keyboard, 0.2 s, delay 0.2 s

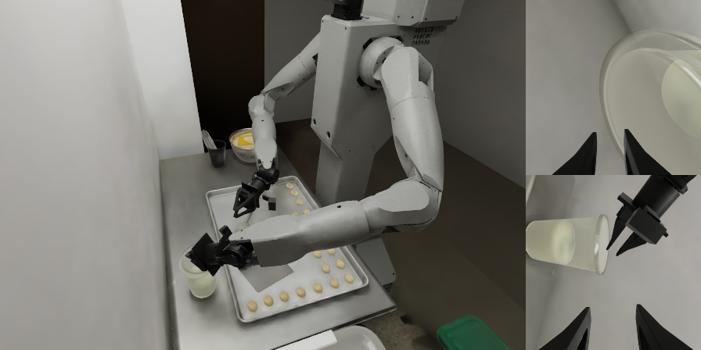R -89 688 759, -52 15 -84, -6 -99 -15, 35. L -213 717 591, -73 57 37, 51 82 -25, 22. Camera 883, 0 58 82, 100 0 0

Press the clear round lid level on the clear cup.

-
